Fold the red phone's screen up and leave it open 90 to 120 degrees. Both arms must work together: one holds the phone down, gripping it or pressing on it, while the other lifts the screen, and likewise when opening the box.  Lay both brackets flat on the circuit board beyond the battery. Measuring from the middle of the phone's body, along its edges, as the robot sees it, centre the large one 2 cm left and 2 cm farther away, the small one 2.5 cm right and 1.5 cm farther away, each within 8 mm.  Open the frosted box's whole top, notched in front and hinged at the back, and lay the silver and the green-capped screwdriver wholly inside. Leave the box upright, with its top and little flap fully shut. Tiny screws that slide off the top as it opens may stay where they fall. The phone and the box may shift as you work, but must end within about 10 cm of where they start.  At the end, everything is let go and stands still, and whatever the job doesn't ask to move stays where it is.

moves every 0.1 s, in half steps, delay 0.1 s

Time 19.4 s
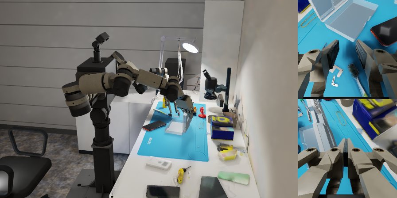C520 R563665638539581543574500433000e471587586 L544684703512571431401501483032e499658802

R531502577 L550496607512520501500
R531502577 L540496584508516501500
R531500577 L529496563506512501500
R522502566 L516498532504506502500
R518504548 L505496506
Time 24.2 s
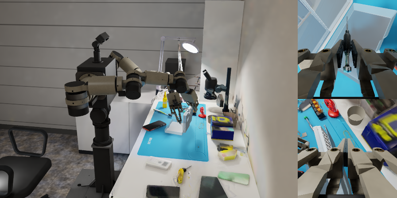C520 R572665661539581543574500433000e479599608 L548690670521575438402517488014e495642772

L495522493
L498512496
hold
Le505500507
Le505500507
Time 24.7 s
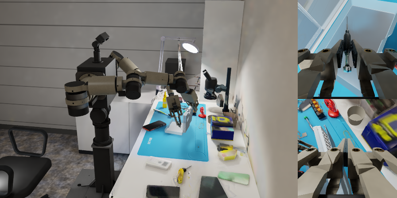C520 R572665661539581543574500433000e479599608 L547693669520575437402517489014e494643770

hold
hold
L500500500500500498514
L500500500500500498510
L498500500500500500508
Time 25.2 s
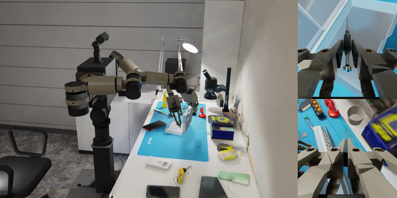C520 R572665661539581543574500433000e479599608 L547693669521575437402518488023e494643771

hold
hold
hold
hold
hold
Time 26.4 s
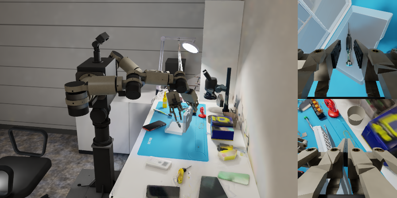C520 R572665661539581543574500433000e479599608 L548684673520576438402516488028e497640775

L532492585505502509500
L537498592505502511500
L537500594505500511500
L535502597505500511500
L537502596505500511500
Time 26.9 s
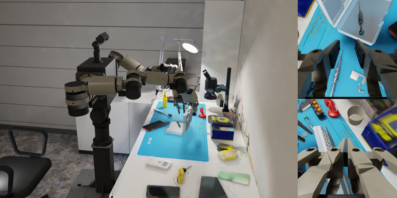C520 R572665661539581543574500433000e479599608 L556684698510581442401505490028e502635786

L531502577505500509500
L522500556503500508500
L511498529
L503496506
hold
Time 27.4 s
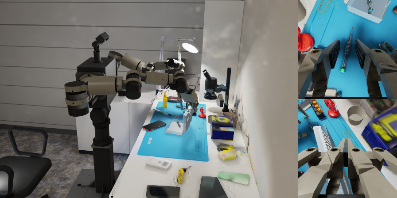C520 R572665661539581543574500433000e479599608 L561684711505583444400500490028e504630790

hold
hold
L500518502
L503534506
L500538504
L500538502
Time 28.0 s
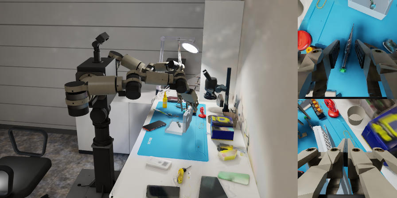C520 R572665661539581543574500433000e479599608 L561689712505583444400500490028e504633791

L500528502
L498518500
L498510500
L500506500
hold
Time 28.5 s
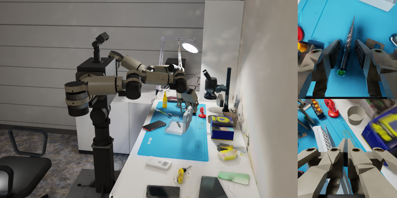C520 R572665661539581543574500433000e479599608 L561694712505583444400499490028e504636791

hold
hold
hold
L500500500502500500472
L500500500502500500472
L500500500500500500482
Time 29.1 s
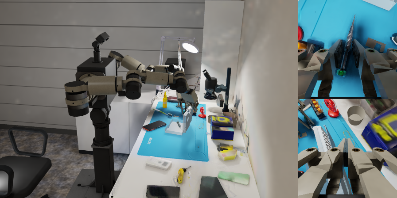C520 R572665661539581543574500433000e479599608 L561694712505583444400500490012e504635791

L500500500500500500489
L500500500500500500489
L500500500500500500489
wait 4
L500490500
L500480500
L500470500
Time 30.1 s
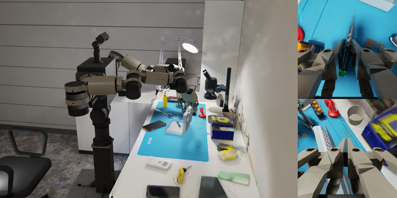C520 R572665661539581543574500433000e479599608 L561692712505583444400500491012e504634791

L500464500
L502470500
L502478500
L500488500
hold
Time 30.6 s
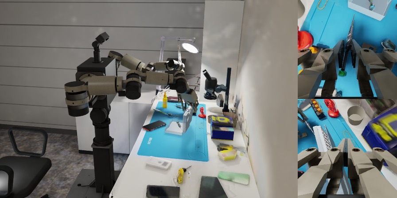C520 R572665661539581543574500433000e479599608 L561686712505583444400500491012e504632791

hold
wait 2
L489496477498498496490
L477492456495496491490
L465494442493494489490
L460492430490494487490
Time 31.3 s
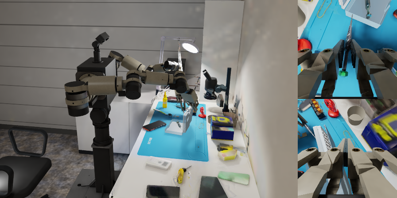C520 R572665661539581543574500433000e479599608 L557684703512580442401505487010e503639791

L458490428490494487491
L457488424492494485491
L459492424492496487491
L461494426493496489491
L467504423495496494491
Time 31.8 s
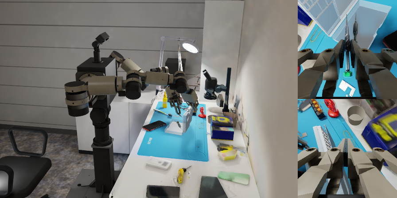C520 R572665661539581543574500433000e479599608 L547681683526573437404517480010e499648785

L471512421498498498491
L476518430
L479522438
L487530459
L491534475
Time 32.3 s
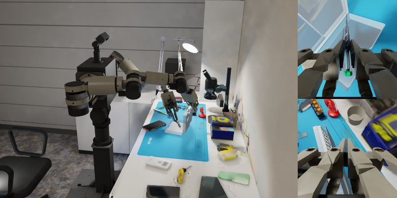C520 R572665661539581543574500433000e479599608 L541687666527572436404518479010e494649773

L494528487
L495522493
L498512498
Le494510499
hold
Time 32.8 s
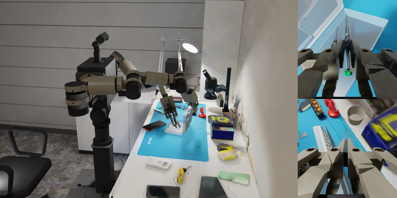C520 R572665661539581543574500433000e479599608 L540691664527572436404518479010e492650771

hold
hold
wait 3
L500500500500500500514
L500500498500500500512
L500500498500500500509
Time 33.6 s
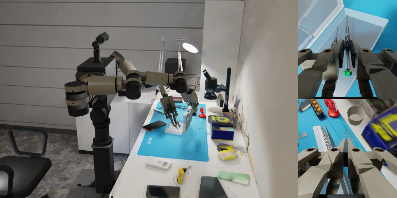C520 R572665661539581543574500433000e479599608 L540691664527572436404518479019e491651770

hold
hold
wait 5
L498478504
L497458506
R481500508 L488458521502506502480
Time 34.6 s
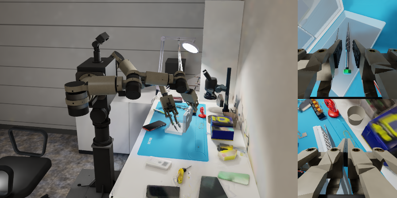C520 R572665661539581543574500433000e478596607 L540687664527572436404518479020e492650772

R461500514 L478464537506510503480
R446498518 L463488561515516506490
R438500525 L449512580521522510500
R436508525 L448520588521524510500
R436516523 L446520591521526510500
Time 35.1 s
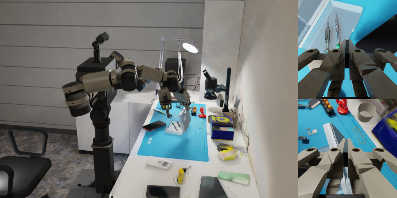C520 R557667667539581543574500433000e472585603 L528686682511583445401512499000e497648779

R440526523 L446522591523526511500
R442532523 L446520589523524511500
R448542518 L456516571517520508500
R454550517 L468512552513514507500
R465550512 L485506526506506503500
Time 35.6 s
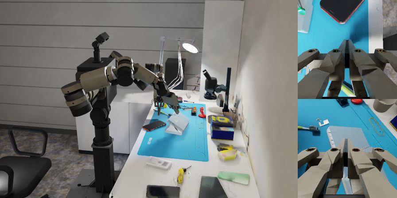C520 R543677673540581543574500433000e469580601 L514691704492592461402500521000e500648787

R475546509 L498500504
R485532506 Le493510491
R492518503 Le493510489
R496510500
R498508500
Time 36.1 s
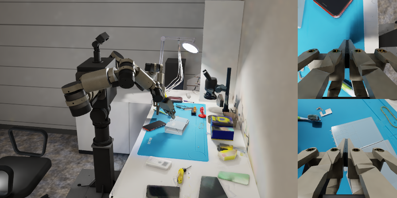C520 R539684675539581543574500433000e471583601 L514691704492592461402501522000e500649787

R498506500
R498504500
hold
hold
hold
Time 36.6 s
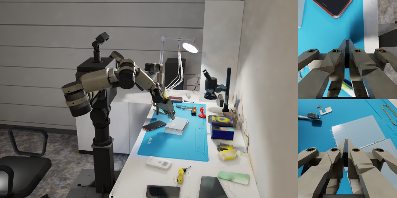C520 R539685675539581543574500433000e470582602 L514691704492592461402501522000e500649787

hold
R500502500
hold
hold
hold
hold
hold
R500502500
hold
hold
hold
hold
hold
R500502500
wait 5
R491482495498500502540
R485462490496502502540
R449472478489506509540
R411490464482508518540
R401494459480510520534
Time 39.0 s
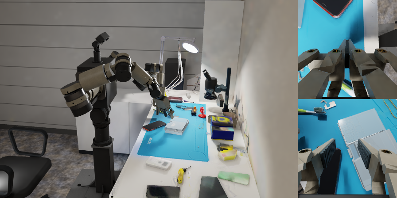C520 R526681670533588535572501430054e463573606 L514691704492592461402501522000e500649787

R399496461480510520522
R397502461480510520508
R403504463480510520500
R414528467482508518500
R426554470483506514500e501506526
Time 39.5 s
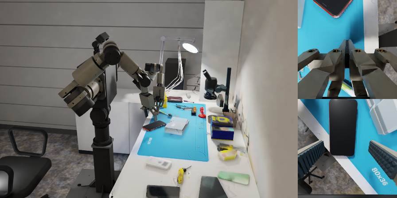C520 R499684659516597515564501424075e450563616 L514691704492592461402501522000e500649787

R443556478489504511500e514514517
R460550488493504509500
R479528492496502504500
R496506498
hold
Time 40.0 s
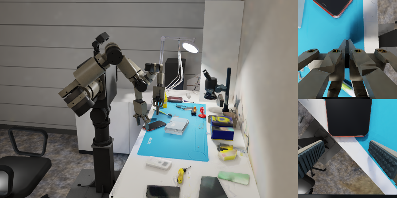C520 R490694656511599509562500422075e452565621 L514691704492592461402501522000e500649787

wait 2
R502510502
R506520501
R508518503
R511516505
R509510505
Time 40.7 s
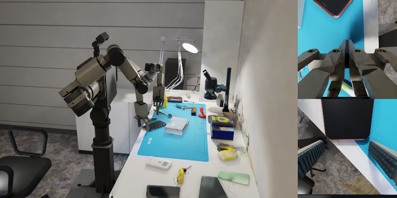C520 R492698657511599509562500422075e454567622 L514691704492592461402501522000e500649787

R507504505
R504500502500500500491
R500500500500500500491
R500500500500500498493
hold
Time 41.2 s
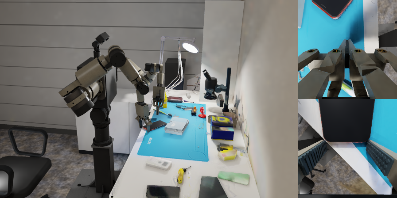C520 R493698657511599509562500422069e455568622 L514691704492592461402501522000e500649787

hold
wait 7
R500498500500500500495
R500496500500500500505
R504498500500496500500
R508498499500492500500
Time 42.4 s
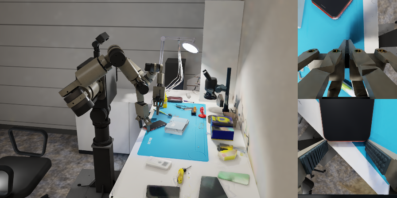C520 R493698657511599509563500423065e455569622 L514691704492592461402501522000e500649787

R512498501500486500500
R516500502500482500500
R520500502500480500500
R522500501500478500500
R523500505500476500500
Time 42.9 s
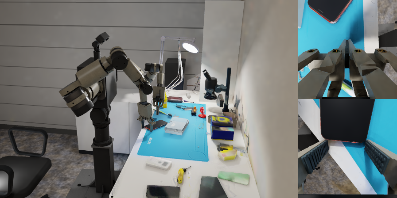C520 R498698657509599510576500435065e459571619 L514691704492592461402501522000e500649787

R523500505500474500500
R523500505500476500500
R521500508500478500500
R517500506500482500500
R515500506500484500500
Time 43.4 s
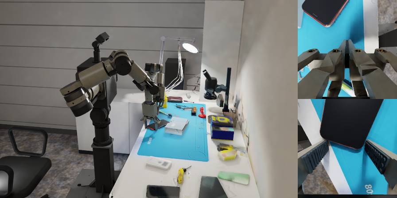C520 R503698659507599512589499454065e463575616 L514691704492592461402501522000e500649787

R511500505500488500500
R504500504502494500500
hold
hold
hold
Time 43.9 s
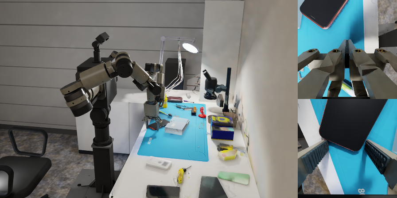C520 R505698660506599513591500459065e465576615 L514691704492592461402501522000e500649787

hold
R500500498500500500514 L513500490496502502500
R500498498500500500511 L524500481492502503500
R496498496500510500508 L533500474488502503500
R489500495500518500500 L539500467484504504500
R483502494498530500500 L539500467484502504500
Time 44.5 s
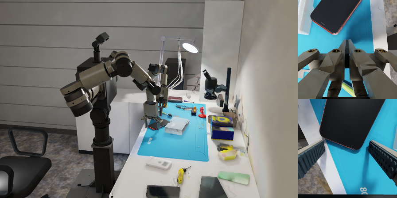C520 R504698659507599512588500453075e464575616 L521691699488588453403500524000e500647785

R479502494500540500500 L539500469486502504500
R481502494500532500500 L541502469486502504500
R483502496498524500500 L539504467484502504500e502460484
R492500499500514500500 L530508477489502505500e502460484
L524508485492502503500
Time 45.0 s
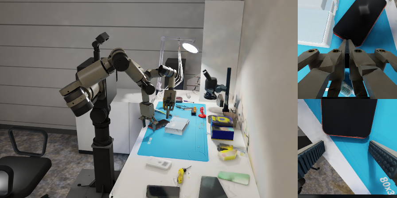C520 R499698658510599510572500431075e460572620 L531692690484580442404500527000e500641782

L511504491
hold
hold
hold
R502500502 L498500496
R504502504 L495502493
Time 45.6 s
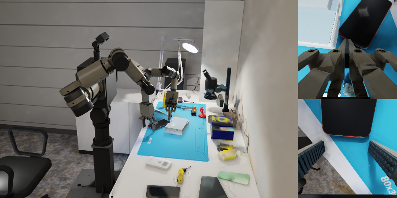C520 R500698658510599510572500431075e460572620 L533693689483579440404500527000e499638780

R504502504 L493504493
R504500504 L493504495
R505500506 L498502498
R507500505 L500500498
R507500505
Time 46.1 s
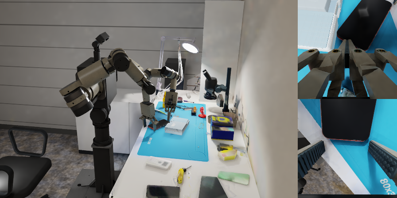C520 R501698660510599510572500431075e460573621 L531693687483579440404500527000e499639779

R505502507 Le505490506
R505502506 Le507490507
R504500504
R507500505
R507500505
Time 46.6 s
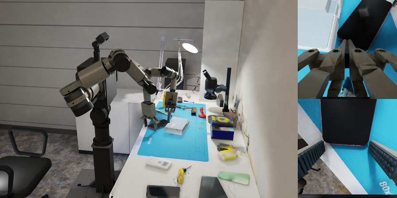C520 R502698661510599510572500431075e461574622 L532693687483579440404500527000e499638780

R507500507500504500500
R511500511500508500500
R513500513500510500500
R515500512500510500500
R505500506500504500488
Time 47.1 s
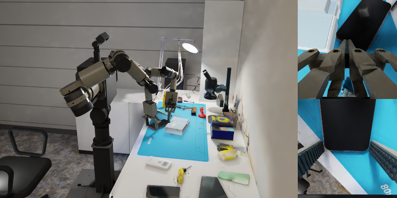C520 R505698663510599509568500426077e461575625 L532693687484579440404500527000e500637780

R500500502500500500488
R500500500500500500489
R500500500500500500489
R500500500500500500489
hold
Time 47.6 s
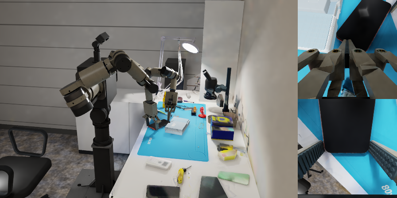C520 R505699664510599509567500426076e461575625 L532693687483579440404500527000e500638781

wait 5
L500490504
L503480508
R500500500500492500490 L486484522510498497500
R500498500500486500490 L466488536516496496500
R500498500500480500490 L457498543518496496500
R500500500500474500490 L453502544519498494500
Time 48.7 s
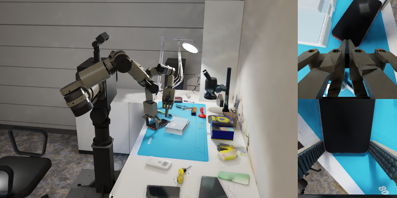C520 R505698663509599510574500433076e462576624 L525690695487585448403499524000e501640785

R500500502500472500490 L452506542519498494500
R500500502500470500490 L456510539518496496500
R500500502500472500490 L465508530514496496500e491530493
R502500502500476500490 L472508521512498497500e486532483
R502500502500484500490e512508483 L483504506
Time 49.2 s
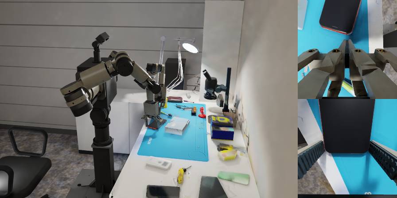C520 R505698664506599512590499456076e464577620 L515691704492592462402500521000e501645788

R500502502502490500490e511508487 L496500500
hold
Le496508496
Le496508496
hold
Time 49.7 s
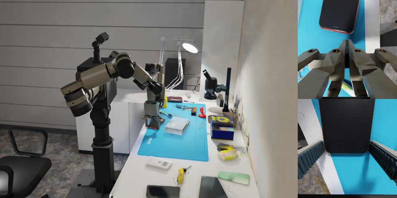C520 R505698664506599513591500459076e466578618 L514691704492592462402500521000e500647787

hold
hold
hold
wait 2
L497512492
L494522485498500500500
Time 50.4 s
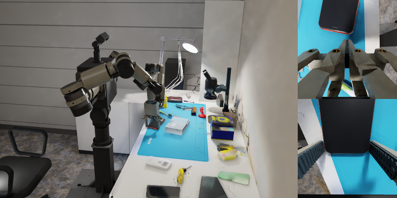C520 R505698664506599513591500459076e466578618 L514692704492592462402500522000e500647787

L494514487
L497506492
L499502494
L499500494e492506487
Le493508489
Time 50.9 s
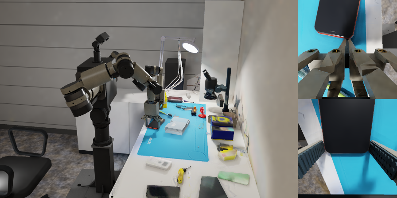C520 R505698664506599513591500459076e466578618 L514694701492592462402500522000e499649785

hold
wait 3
L500500498
hold
hold
hold
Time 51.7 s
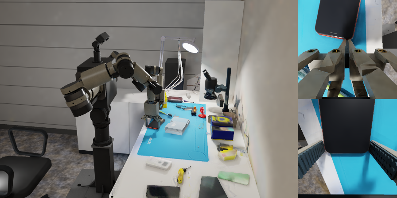C520 R505698664506599513591500460076e466578618 L513694701492592462402500522000e498650784

hold
L500500504
L501500508
L500502504
hold
L500500496
L499500494
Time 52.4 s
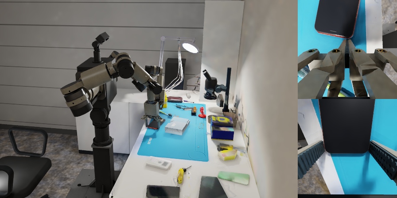C520 R505698664506599513591500460076e466578618 L513695701492592462402500522000e499650785

hold
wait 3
L500498500
L500498502500502502500
L500498502
L500496500
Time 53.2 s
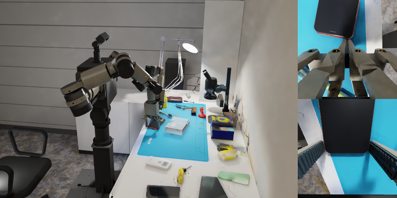C520 R505699664506599513591500460076e466578618 L513695701491592462403499522000e498650784

L499498494
L499500492
L500500496
hold
hold
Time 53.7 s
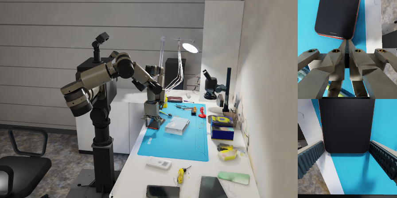C520 R505699664506599513591500459076e466578618 L513694701491592462403499522000e498649783

hold
L500498498
L500496498498500498500
L500492498
L500490498
L502482498
L504478498
L506476495
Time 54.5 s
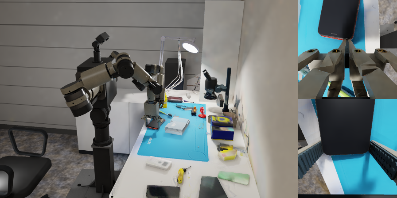C520 R505699664506599513591500459076e466578618 L514691700491592462403500523000e499647783

L505476493
L507478493
L509478493
L511480493
L511482493
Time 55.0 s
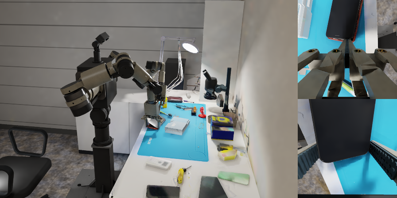C520 R505699664506599513591500459076e466578618 L516685699491592461403500523000e499642781

L506490497
hold
hold
hold
L499500506498496500500
L495502513496494498500
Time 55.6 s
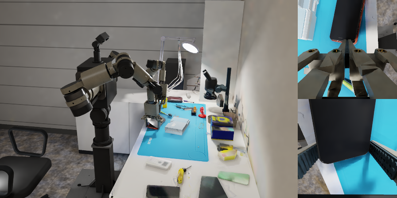C520 R505699664506599513591500460076e466578618 L517684699492591460402500521000e498646783

L479510512477474497500
L467518512461454494500
L461524510457450495500
L462526506455450497500
L473522489457452497500e376646506
